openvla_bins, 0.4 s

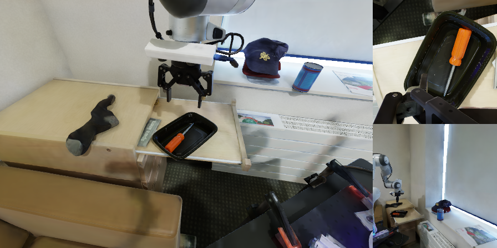R -7 -57 476, -6 81 59, -96 -21 20, 90. Camera 406, 5 -75 -66

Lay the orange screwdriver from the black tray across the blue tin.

113 163 150 138 150 147 255
